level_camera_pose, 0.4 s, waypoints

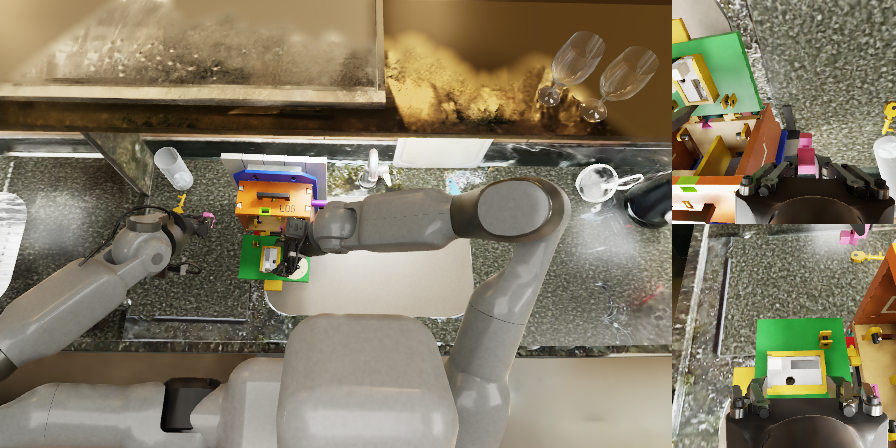R -137 1098 294, -51 86 0, 4 2 100, 65. L -290 1026 375, 17 86 49, -98 8 20, 20. Camera 1217, 1 94 33, 100 -1 0
R466775323449586500504502600065 L427757344517586549402508520020

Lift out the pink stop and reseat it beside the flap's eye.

R466775323450586500504502600080 L427757344517586549402508520006
